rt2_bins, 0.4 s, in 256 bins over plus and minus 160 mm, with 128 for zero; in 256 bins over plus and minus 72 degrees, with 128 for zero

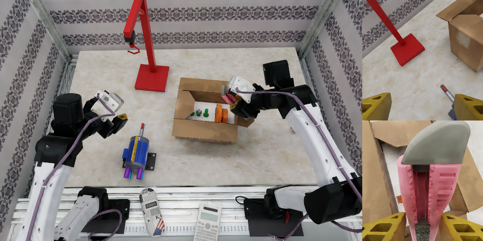R 291 -163 253, 41 54 -74, 89 -43 18, 29. L 247 217 290, 74 -41 -53, -62 -73 -30, 56. Camera -169 3 956, 49 2 -87, 0 -100 -2

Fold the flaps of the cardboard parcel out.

0 130 128 160 134 127 121 255 128 128 128 128 128 128 99
